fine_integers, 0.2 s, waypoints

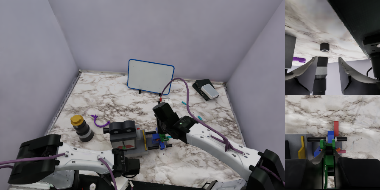R 278 -76 136, 62 16 -77, 25 -97 1, 15. L 99 190 40, 17 31 -94, -84 54 3, 44. Camera -77 5 810, 63 4 -78, 9 -100 3
27803,-7643,13650,-28568,-3661,-10360,1512,9934,18972,3986,-13519,24819,2796,4431

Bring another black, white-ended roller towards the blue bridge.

27769,-7650,13629,-28576,-3689,-10345,0,10521,19076,2490,-13474,24757,2526,4412
